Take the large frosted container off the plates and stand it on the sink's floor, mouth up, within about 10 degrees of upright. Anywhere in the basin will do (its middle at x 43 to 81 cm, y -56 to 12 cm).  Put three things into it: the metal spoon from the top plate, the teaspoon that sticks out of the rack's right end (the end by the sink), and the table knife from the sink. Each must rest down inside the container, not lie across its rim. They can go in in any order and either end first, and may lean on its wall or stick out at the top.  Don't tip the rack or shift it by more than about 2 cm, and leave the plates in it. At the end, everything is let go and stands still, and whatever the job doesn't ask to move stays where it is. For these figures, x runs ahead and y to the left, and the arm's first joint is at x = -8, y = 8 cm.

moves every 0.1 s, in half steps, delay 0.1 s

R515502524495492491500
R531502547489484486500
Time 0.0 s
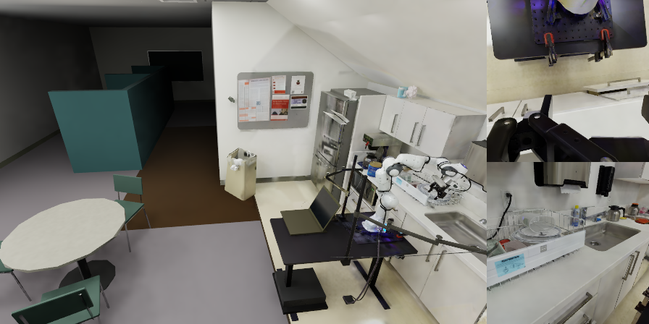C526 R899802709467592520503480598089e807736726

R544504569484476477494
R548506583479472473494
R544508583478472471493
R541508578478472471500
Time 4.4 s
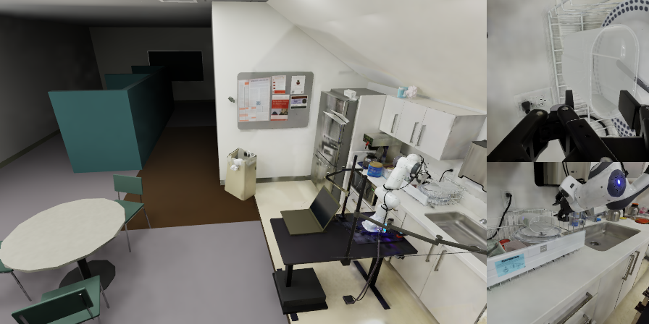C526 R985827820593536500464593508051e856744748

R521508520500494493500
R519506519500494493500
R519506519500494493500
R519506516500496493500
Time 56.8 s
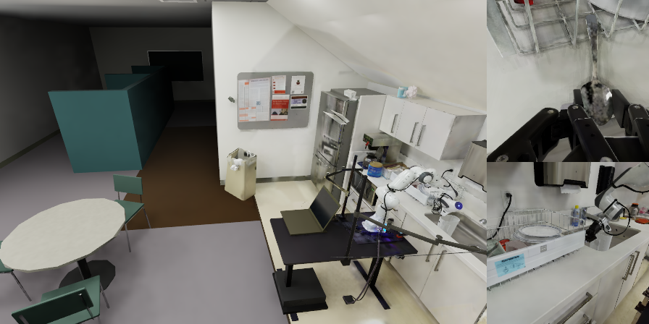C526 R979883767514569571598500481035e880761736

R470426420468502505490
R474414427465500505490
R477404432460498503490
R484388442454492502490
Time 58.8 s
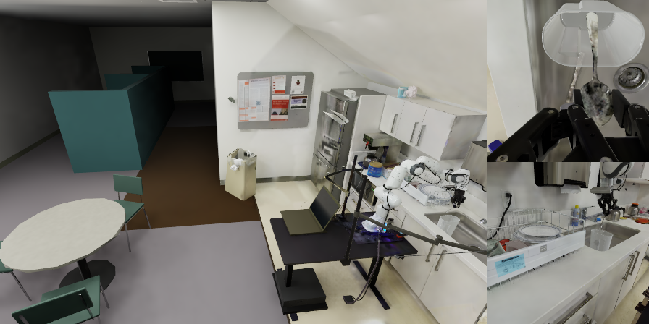C526 R975837717496597477599506511035e860746739

R504486488486498497490
R505488490488496496490
R506490491488496496490
R506490491490496495490
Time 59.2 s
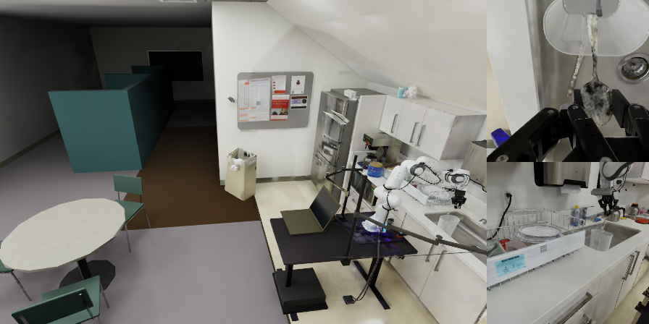C526 R975838714496596472599508511035e861746739

R508490493490498495490
R509486499494498494490
R509484504496498493490
R510482508498498492490
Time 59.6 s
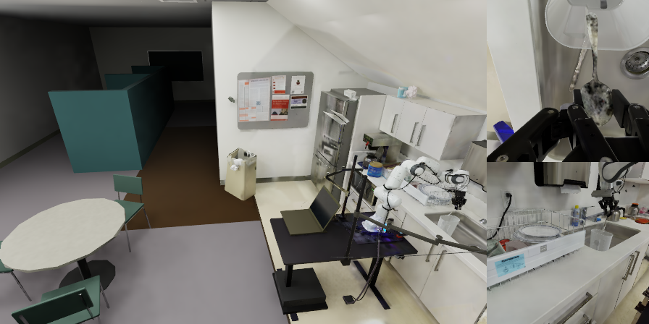C526 R974839712494595469599509511035e862746740

R510480508498498492490
R510480508498498492490
R510480508498498492490
R508482509498498492490
R504484507499498494490
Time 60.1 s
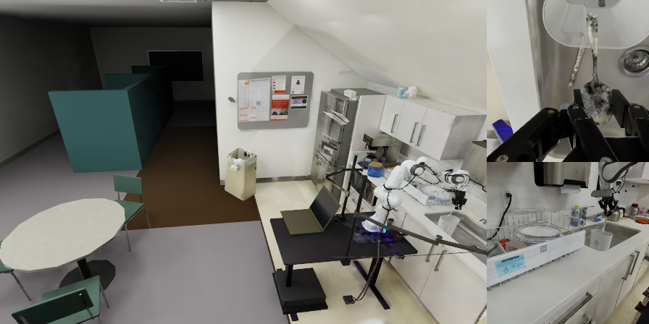C526 R976838712496595468599508511035e861746740

R500488504
R496494500
R495500499
R495504499
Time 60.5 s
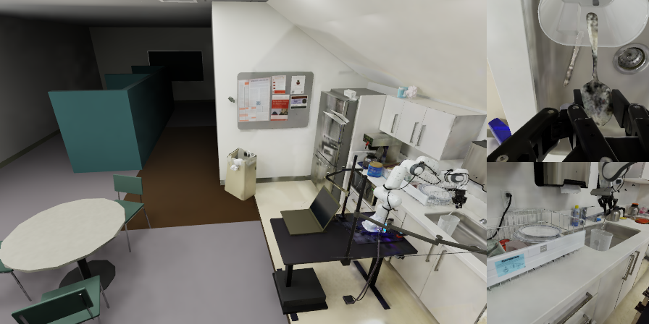C526 R976836713498594467599506512035e860746740

R497504499
hold
hold
hold
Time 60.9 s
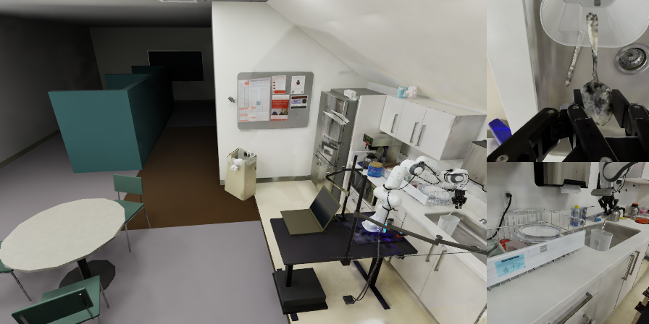C526 R975837713498595468599506512035e860746740

hold
R499526503499500503490
R498554504496500505490
R497580507495498508490
R498596508494498509490
R501602509492498510490
R502602508492500510490
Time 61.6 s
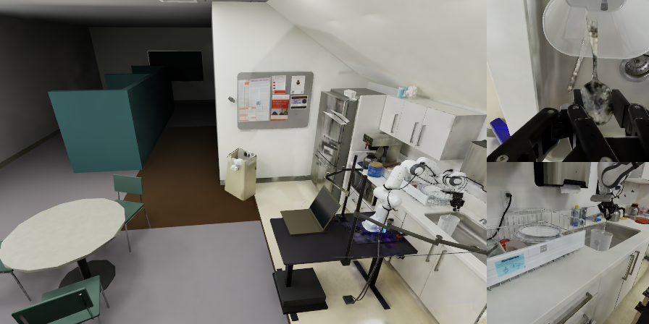C526 R974847714496594466599509513035e862747741

R504600507491500508490
R505598504492500507490
R505598501494500506490
R507598500496500505490
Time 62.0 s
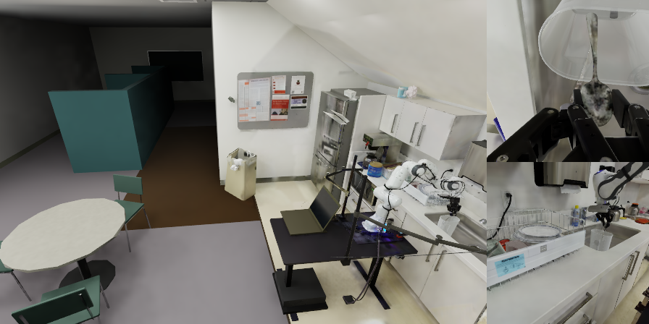C526 R973862715492592462598514513035e869752745

R508594498
R508584498
R508574498
R509550499
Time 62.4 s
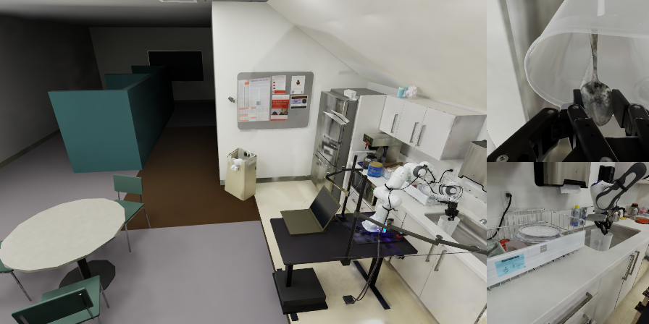C526 R973874715491591461598515513035e873756747

R507542500
R507538500
R507536500
R507538500
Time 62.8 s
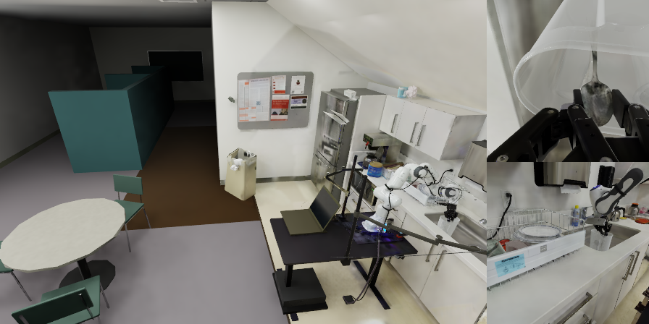C526 R973879715492591460598515514035e875758748

R505536501
R505536501
R505536501
R505534501
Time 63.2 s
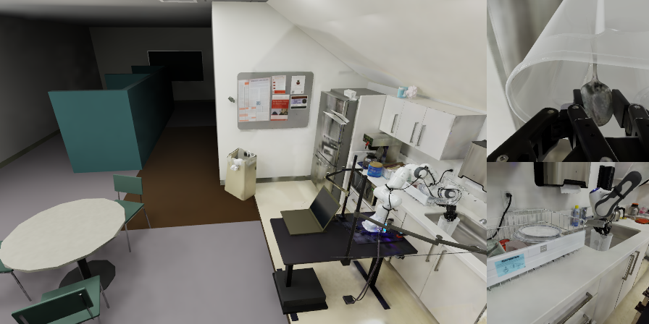C526 R973882715492591460598515514035e877759748

R505528501
R505522501
R505518501
R505516501
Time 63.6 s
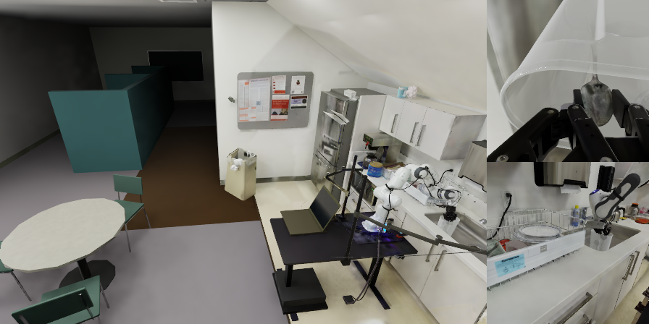C526 R973884715491591460598515514035e878760748

R505514501503504501514
R507508500503502501510
R507504500500500500510
R505500501
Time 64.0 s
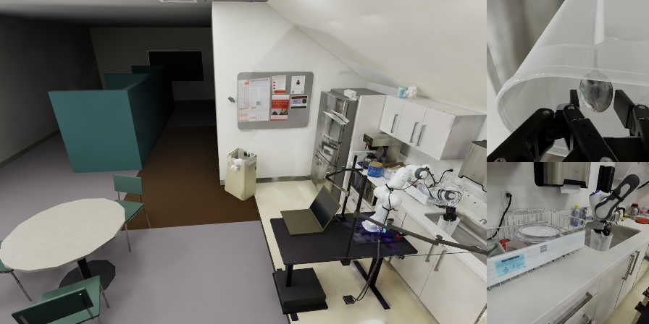C526 R973885715491592461598515512044e878761748

hold
hold
hold
hold
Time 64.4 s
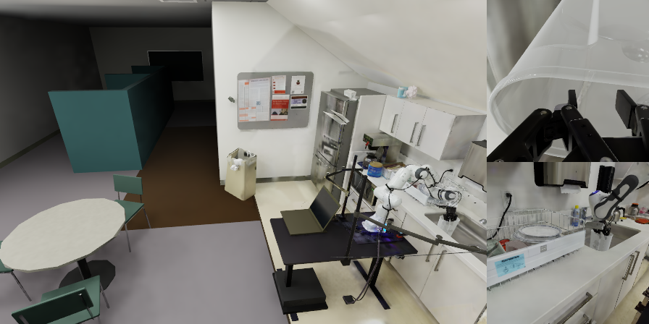C526 R974885715491592461598515513045e879761748

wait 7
R497450499
R497402499
R495374496504488502500
R492362491507478503500
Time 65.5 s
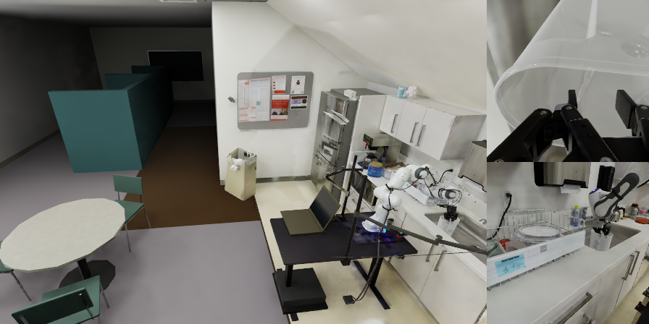C526 R975881715491592461598515513045e877760747

R486390485510464505500
R479424480511454507500
R472458477512448509500
R473478479512446509500
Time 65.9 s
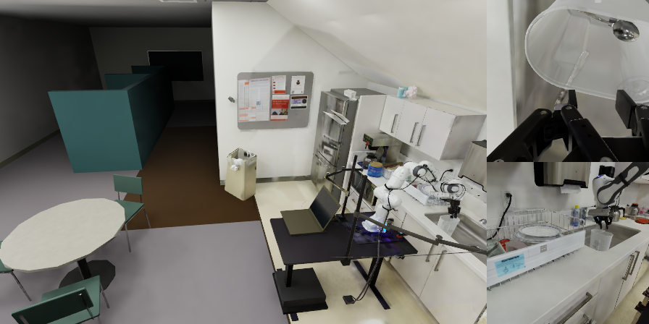C526 R975864714495594465593517533045e870752743

R480486482513444506500
R482486485515444505500
R483486487516444504495
R482486490518444503495
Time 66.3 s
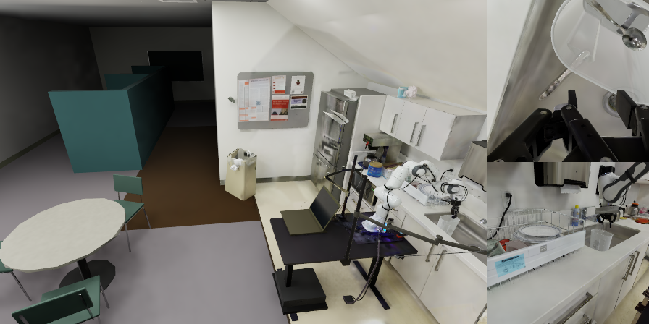C526 R974863711499595469582518555044e866749740

R483488492518444503500
R483488492518444503500
R484490493518444503500
R486490492518444503500
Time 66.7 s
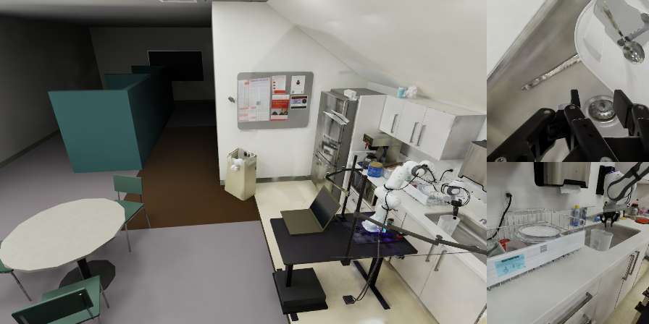C526 R973862708503597477563516576040e863747736

R488492491518444503500
R488492491515444502500
R489494490515444502500
R491494489514444501500
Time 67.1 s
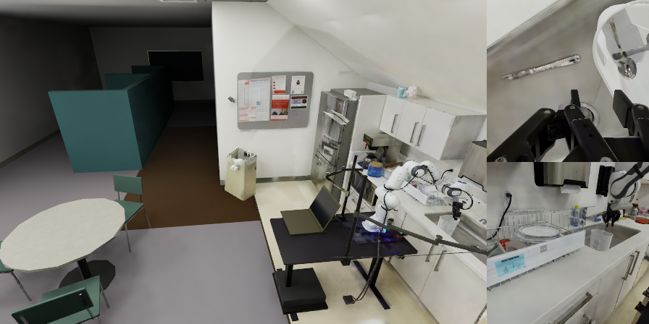C526 R972861706504599486538512592040e862746733

R493494488514444501500
R493496488512444500500
R494496487512444500500
R494496487510444501500
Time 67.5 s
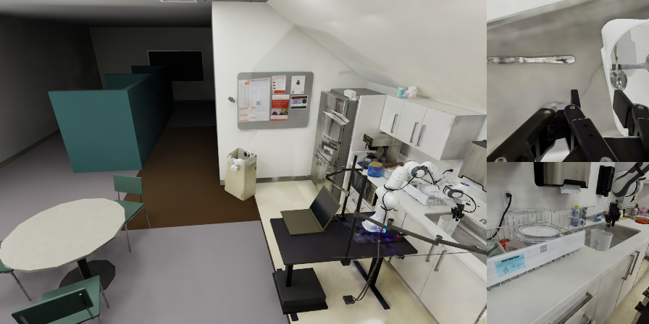C526 R971862704504600493511506599040e861746731

R496498486510444501500
R497500483510444501500
R499502482508444502500
R502504480507444500500
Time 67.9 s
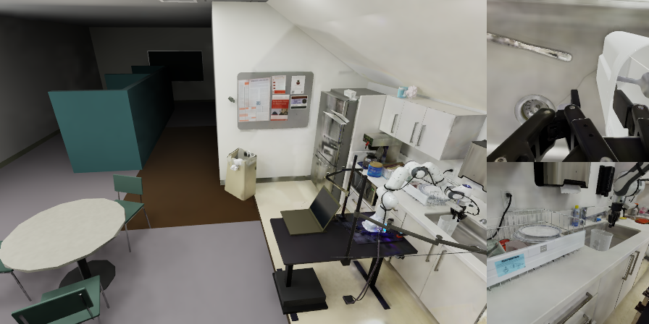C526 R970862702505600498482502598040e861746728

R506508480505444501496
R511512479504444500500
R513514478504444500500
R514516477504444500500
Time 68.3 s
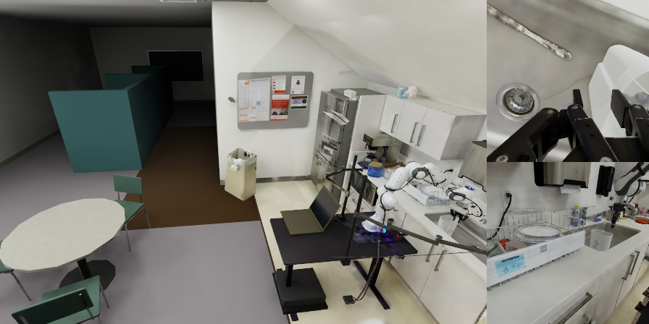C526 R970863699504600502455501589036e862746726

R516518476504444500500
R516520476504444500500
R517522478503444498500
R515524479503444498500
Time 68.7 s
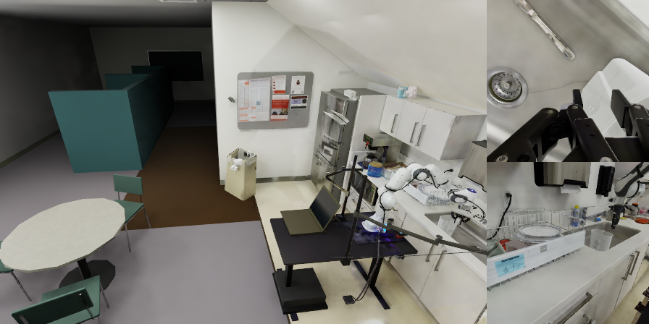C526 R971867695504600504428500570036e865748724

R515528479503444498500
R516530481503446498500
R516538481503446498500
R517544482503444498500
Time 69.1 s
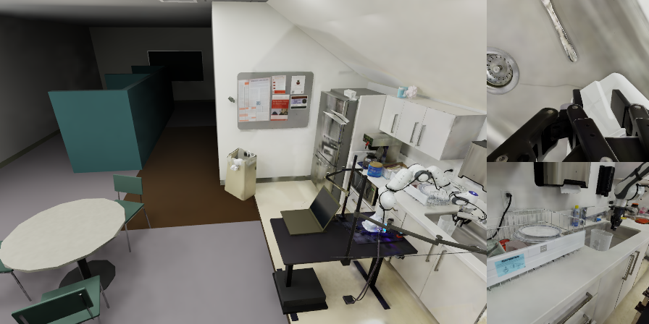C526 R971871693503600505412500547036e868751721

R518562487503444498500
R520580490503444498500
R521594492502454499500
R525602492501464497500
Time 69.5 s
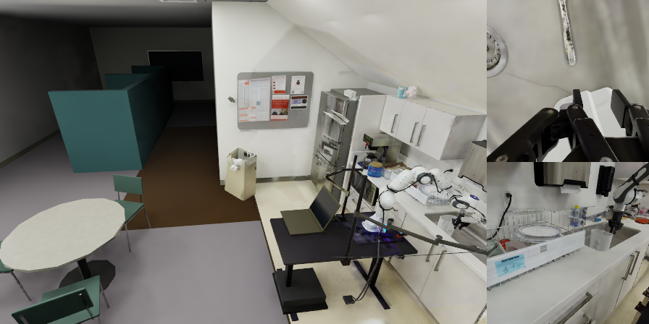C526 R971879692500600507403498523036e872755719

R525594492500474496500
R527594491500484496500
R526590489499492494500
R526584489499496494500
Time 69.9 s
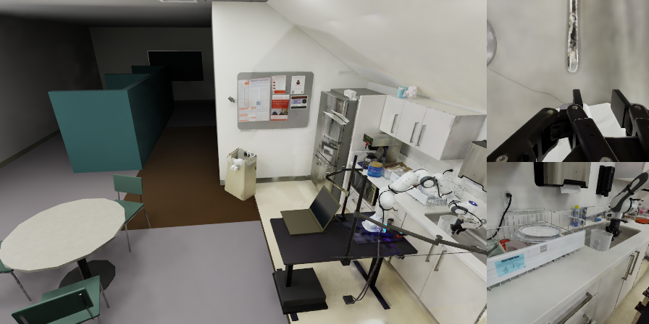C526 R972895693499600508401498510036e879762716

R523562488
R522552489
R522542489
R520538490
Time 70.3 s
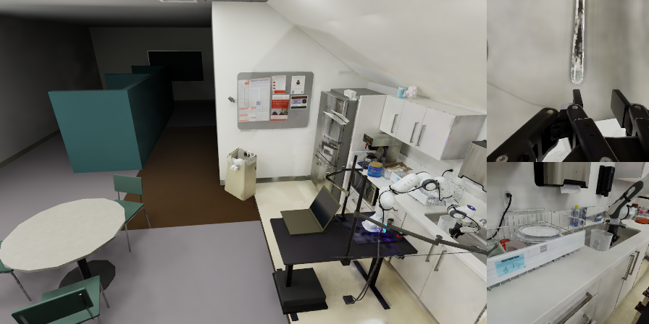C526 R973904693499600507400498510036e883767715

R518536491
R518532491
R518528491
R516524492
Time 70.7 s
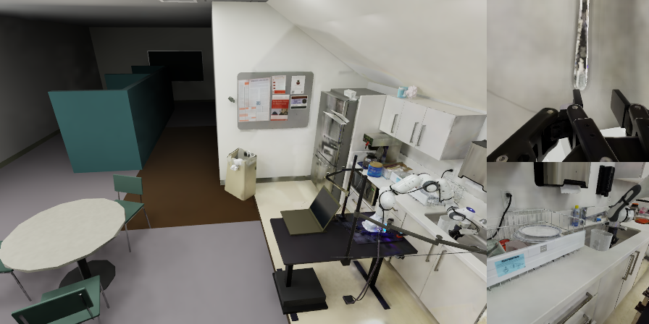C526 R974909693499600507400498509036e886770714

R516524492
R515522491
R515520491
R515514491
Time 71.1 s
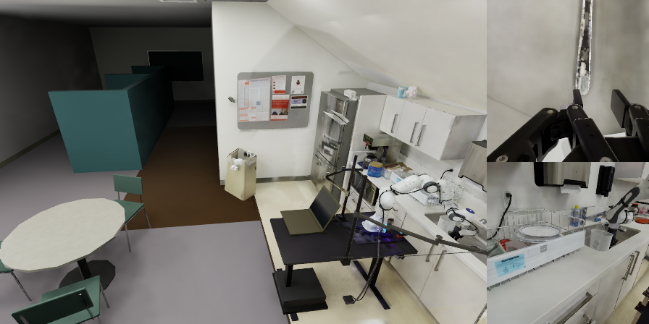C526 R974912693499600507400498509036e887772714

R514510492
R514506492
R512502493
R512502493
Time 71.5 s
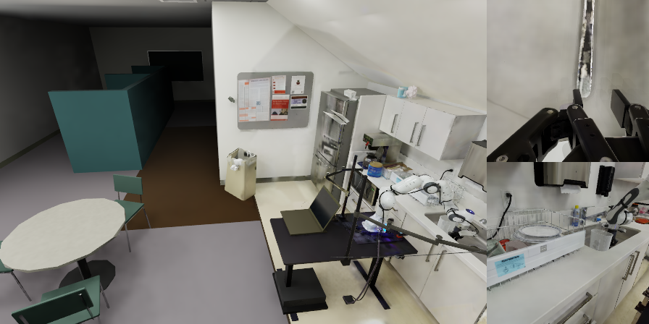C526 R974913692499600507400498509036e887773714

R512502493
R510504494
R506504494
R503502498
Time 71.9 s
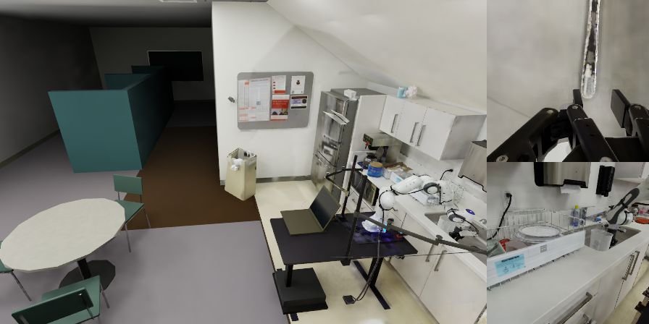C526 R975913692501600507400500510036e887773713

hold
hold
hold
hold
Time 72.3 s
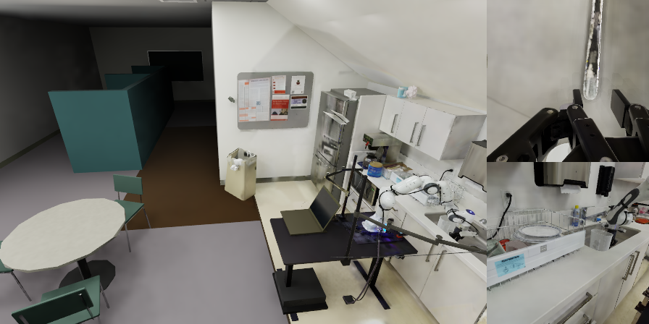C526 R976913692501600507400501509036e888774713

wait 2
R499512498
R501524497
R501522497
R502528496
R502526496
R504526495
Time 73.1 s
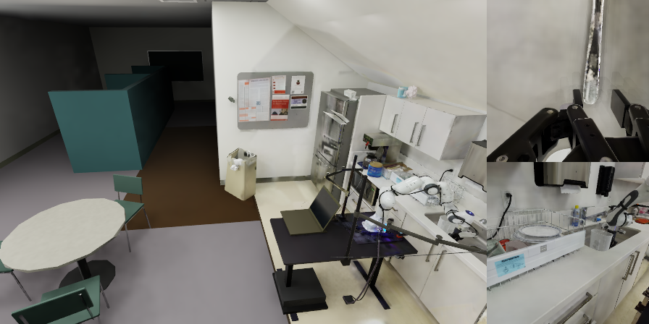C526 R976917691501600507400500509036e889776712

R504518495
R505518497
R503518498
R503520498
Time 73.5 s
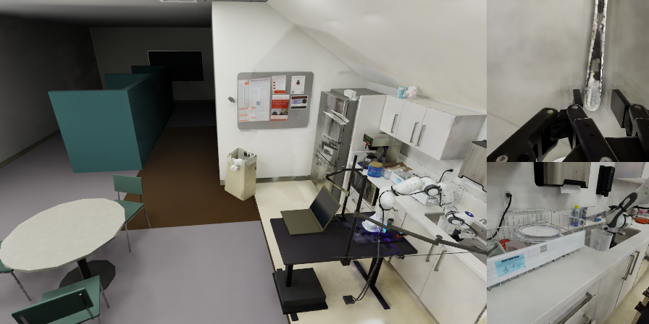C526 R976919691501600507400500509036e890777712

R503520498
R503516498
R503510498
R502506499
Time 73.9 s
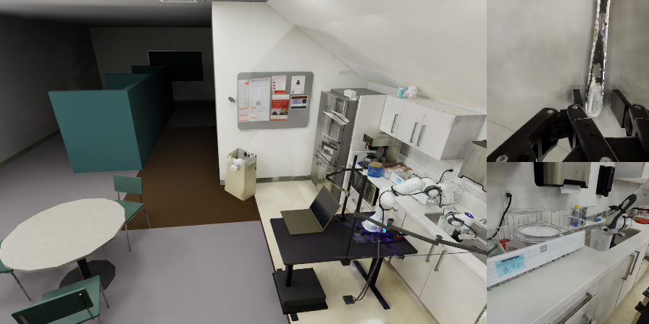C526 R976922691501600507400500509036e890779712

R502504499
R502504499
R502504499
R502504499500500500464
R500504500500500500464
R500504500500500500468
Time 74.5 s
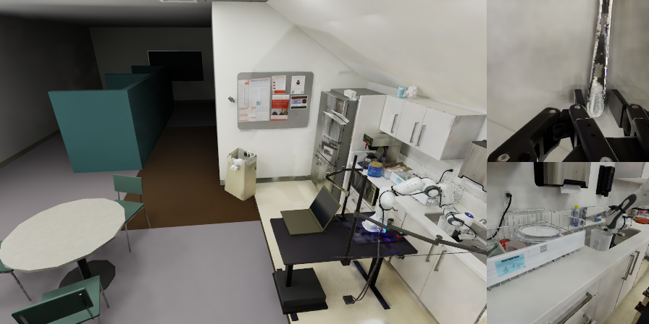C526 R976921691501600507400500509022e890779712

R498506501501500502478
R498506501501500502484
R498506501501500502484
R498506501501500502484
R498506501
R498506501
R498506501
R498506501
R498506501
R498506501
R498506501
R498506501
R498506501
R498506501
R498506501
R498506501
R494458501
R491410501
R488362500
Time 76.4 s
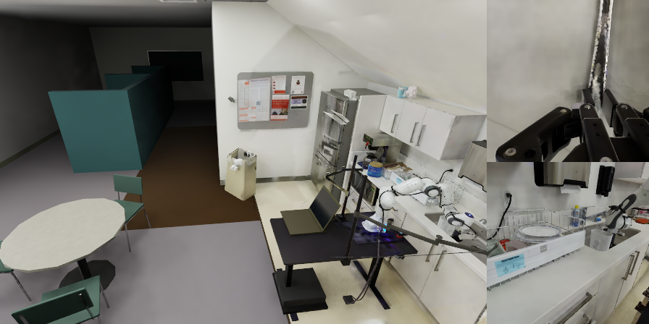C526 R977920691502600507400501509017e889777712

R478324502
R471354506
R459352509
R452354510501502506490
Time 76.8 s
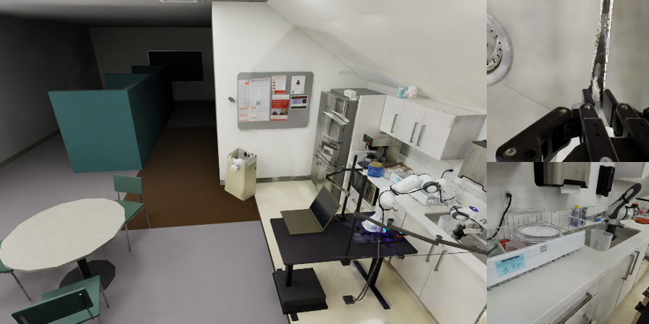C526 R980900689503600507400503508017e883768713

R452342517507504503490
R455326523513508502490
R458366523511508503490
R465370538524514497490
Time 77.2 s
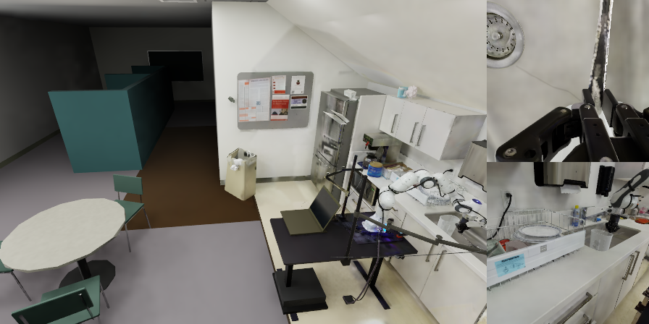C526 R978879689504600509400503509017e875759715

R469374554535518493490
R477374566545520489490
R479368566550520486490
R481368568551520483490
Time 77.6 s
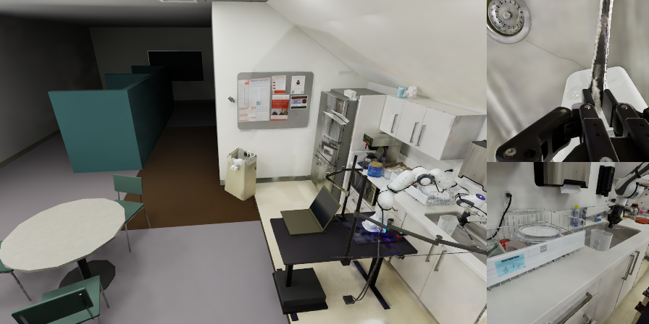C526 R979863695511596525402506519017e868752715

R482368570551520483490
R484370573551520483490
R485370575552518482490
R485372575552518482490
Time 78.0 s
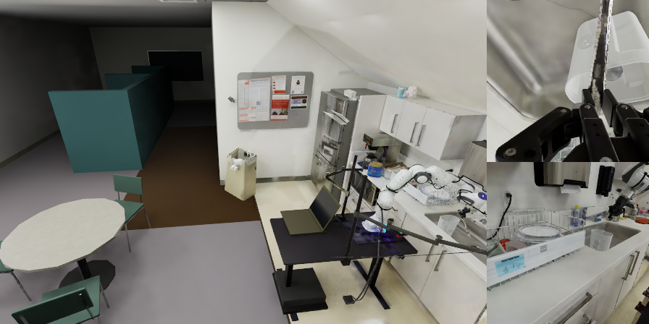C526 R980846702524586545406509532017e861748715

R485372575552518482490
R485378575551520480490
R486384577551520480490
R483398580551518480490
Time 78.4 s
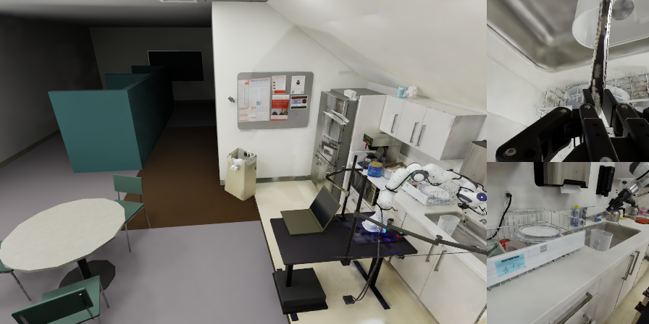C526 R982832709536572560410509543017e855745716

R483412583551518480490
R483434583549518480490
R481452577543516483490
R479464569537514484490
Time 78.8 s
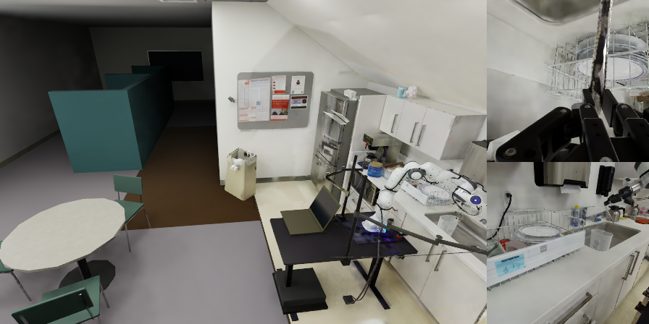C526 R984822720549550571416504555017e851742718

R477470551524508490490
R479470543520506490490
R482468539520506490490
R483466538519506489490
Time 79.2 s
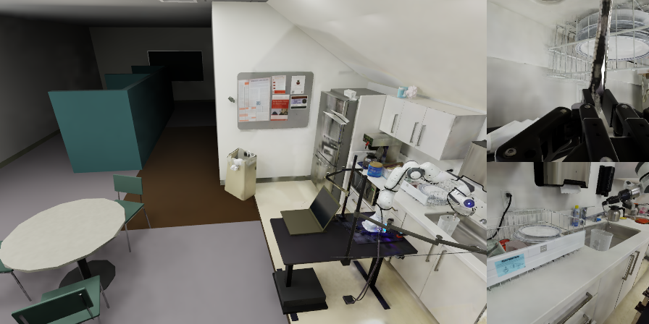C526 R984822725554540574419501559017e850741719

R483470538519506489490
R482470536517506490490
R482468536517506490490
R482468536517504490490
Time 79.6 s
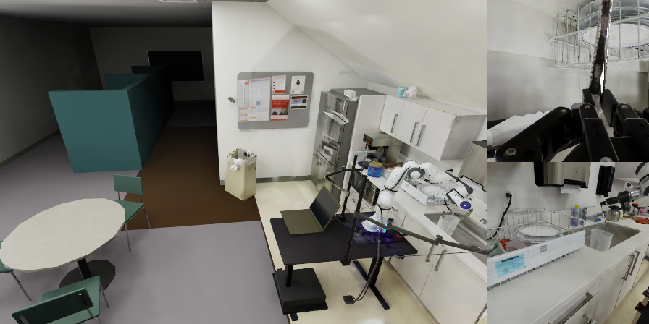C526 R984822728558534574421499562017e850741720

R482468532514502492490
R482468525509502492490
R484466519508500493490
R485466518506500494490
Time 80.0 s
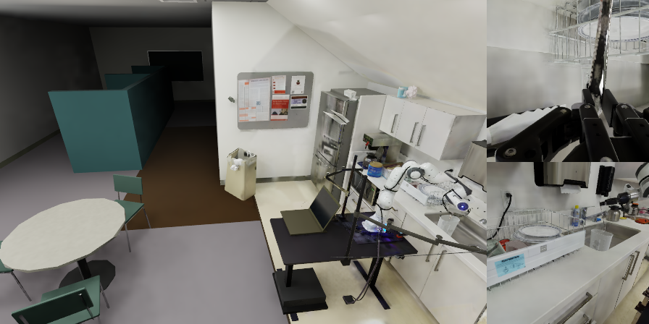C526 R984822730559531575422498563017e849741720

R484466517506500494490
R484466517506500494490
R485472514504500495490
R487482510
